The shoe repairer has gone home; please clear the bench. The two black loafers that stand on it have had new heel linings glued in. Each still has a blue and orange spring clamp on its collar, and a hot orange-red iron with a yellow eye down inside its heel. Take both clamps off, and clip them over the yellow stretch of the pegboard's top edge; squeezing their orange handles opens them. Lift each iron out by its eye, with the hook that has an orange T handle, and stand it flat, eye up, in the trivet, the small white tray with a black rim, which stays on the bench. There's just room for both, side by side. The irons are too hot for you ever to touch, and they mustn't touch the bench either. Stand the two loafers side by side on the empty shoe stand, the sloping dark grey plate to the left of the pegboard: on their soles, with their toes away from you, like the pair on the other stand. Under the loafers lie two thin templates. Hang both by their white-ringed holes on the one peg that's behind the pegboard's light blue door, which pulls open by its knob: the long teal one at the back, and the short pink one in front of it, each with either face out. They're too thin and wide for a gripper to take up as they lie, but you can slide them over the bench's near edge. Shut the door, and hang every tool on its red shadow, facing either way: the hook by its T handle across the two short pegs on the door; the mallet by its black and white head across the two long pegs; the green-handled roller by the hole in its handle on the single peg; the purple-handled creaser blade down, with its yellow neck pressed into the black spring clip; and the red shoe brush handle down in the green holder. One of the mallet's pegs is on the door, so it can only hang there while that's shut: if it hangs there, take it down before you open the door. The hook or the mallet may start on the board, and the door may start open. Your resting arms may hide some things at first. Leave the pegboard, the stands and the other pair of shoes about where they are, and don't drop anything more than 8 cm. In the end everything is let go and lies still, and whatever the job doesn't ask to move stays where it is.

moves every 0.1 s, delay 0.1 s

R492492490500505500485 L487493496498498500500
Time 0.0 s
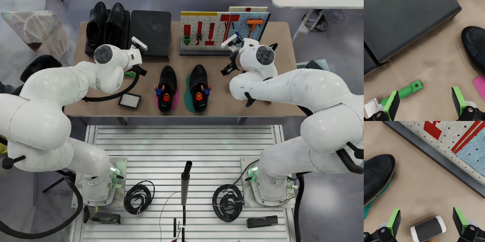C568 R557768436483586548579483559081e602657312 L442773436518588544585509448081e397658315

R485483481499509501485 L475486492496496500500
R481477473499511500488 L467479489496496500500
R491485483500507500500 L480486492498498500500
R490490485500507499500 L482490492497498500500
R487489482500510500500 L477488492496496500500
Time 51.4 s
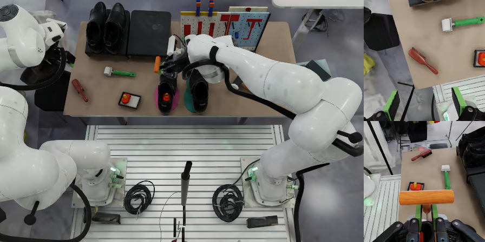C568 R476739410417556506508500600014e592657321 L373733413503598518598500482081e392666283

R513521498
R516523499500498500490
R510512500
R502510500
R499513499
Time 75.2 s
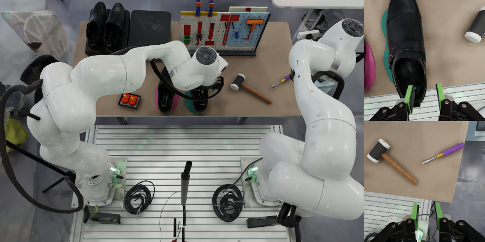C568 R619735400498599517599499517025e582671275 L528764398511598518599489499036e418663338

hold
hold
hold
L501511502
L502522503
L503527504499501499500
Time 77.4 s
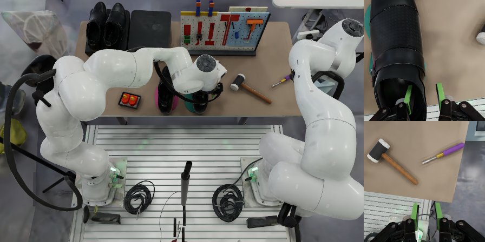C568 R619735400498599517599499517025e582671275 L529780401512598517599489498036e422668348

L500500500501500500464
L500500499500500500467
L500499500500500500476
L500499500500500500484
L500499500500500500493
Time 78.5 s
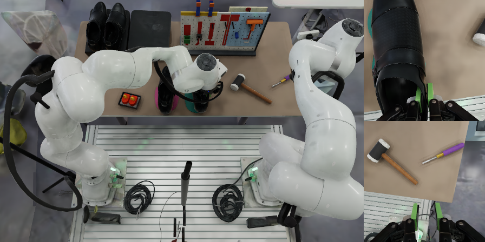C568 R619735400498599517599499517025e582671275 L529774401512598518599488498006e421666345

L493464503
L486462507501501500495
L477470512
L473480513503500500495
L470488515
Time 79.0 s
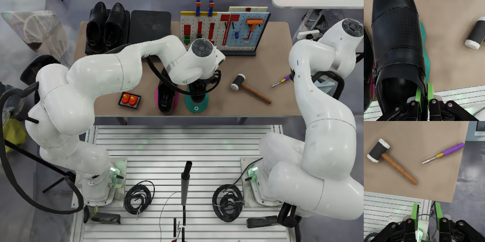C568 R619735400498599517599499517025e582671275 L521759405512597520599489497006e416662334

L481491511502500499495
L481489510502501499495
L478488512503501500495
L469484517503500500495
L480488511
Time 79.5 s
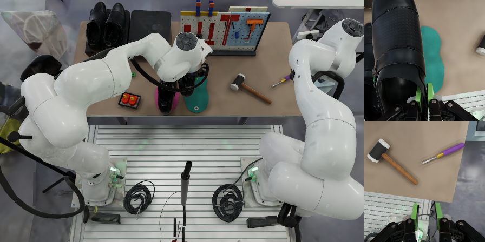C568 R619735400498599517599499517025e582671275 L508752412512596524599489496006e412659325

L483492510502501499495
L479492515
L469487522503500500495
L480491513
L485494513502501500495
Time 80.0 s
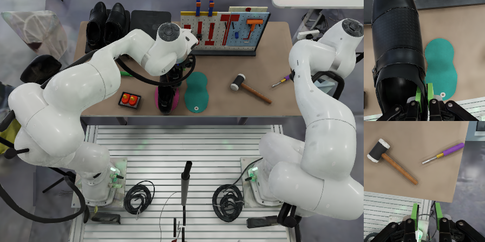C568 R619735400498599517599499517025e582671275 L497748419512595528599489495006e409659318

L481495519503501499495
L471492528503500499495
L481495516
L487497515502501500495
L484497521
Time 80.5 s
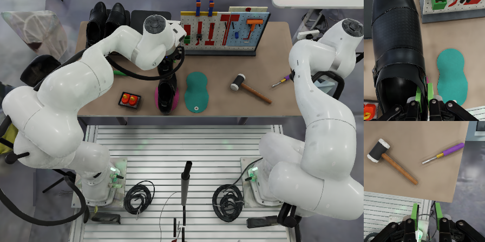C568 R619735400498599517599499517025e582671275 L488746428513594530599488493006e408658318

L475497531503500500495
L483499522
L490501520502501500495
L487501524
L479501534503500500495
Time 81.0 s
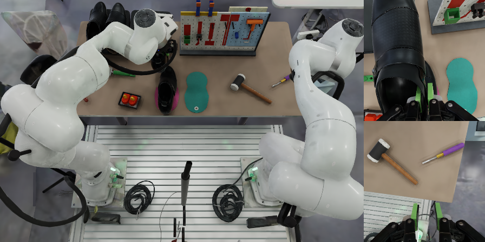C568 R619735400498599517599499517025e582671275 L478746440513593533599488493006e407658321

L486501524
L490501519
L486500523502501500495
L478501534
L486502525
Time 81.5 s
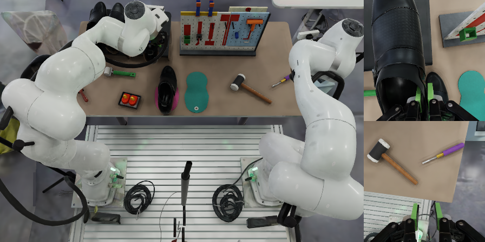C568 R619735400498599517599499517025e582671275 L467747453514592536599488492006e407659328

L491501520502500500495
L487499524503500500495
L480502531
L486503525501501500495
L493500518
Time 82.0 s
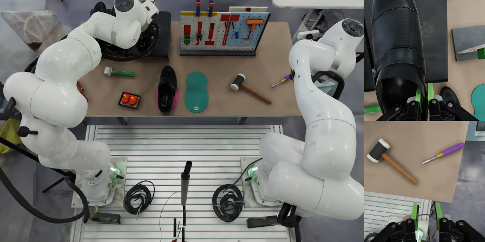C568 R619735400498599517599499517025e582671275 L460749465514591538599488491006e406660335

L493498514502500500495
L489500516
L492501515
L495500512501501500495
L496499510
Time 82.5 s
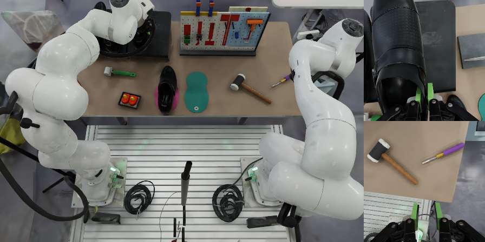C568 R619735400498599517599499517025e582671275 L456749471514591540599489491006e405661340

L496500508
L497500508
L497499508
L496499508501500500495
L498500505
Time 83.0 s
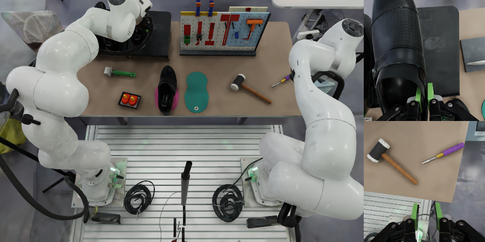C568 R619735400498599517599499517025e582671275 L453749474514590540599489491006e405662342

L500499504
L500499502
L500499502
hold
hold
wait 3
